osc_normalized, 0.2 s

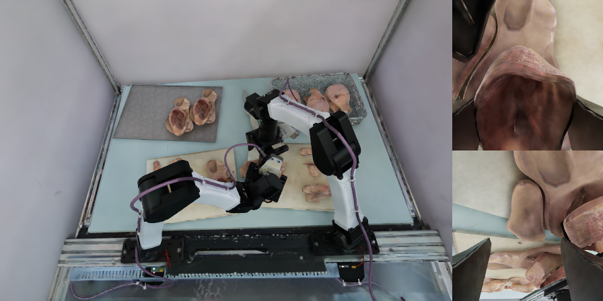R 309 -56 70, -9 0 -100, -92 -39 8, 76. L 221 -83 28, 73 -38 -56, -48 -88 -3, 76. Camera -200 16 931, 53 4 -85, -2 -100 -6

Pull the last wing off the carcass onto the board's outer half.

[-0.027, 0.040, -0.083, -0.008, 0.000, 0.014, -0.81, 0.000, 0.000, 0.000, 0.000, 0.000, 0.000, -0.30]
